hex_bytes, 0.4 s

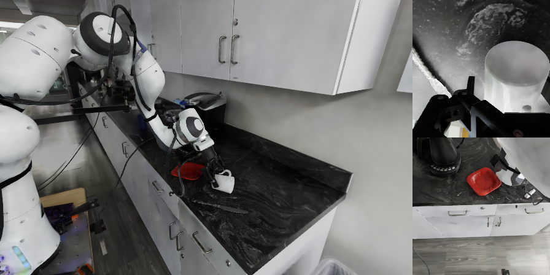R 75 504 749, 45 85 -26, 47 2 88, 79. Camera 545, 1 37 93, 100 -2 0

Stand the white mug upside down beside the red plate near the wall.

8098008048007C3803187
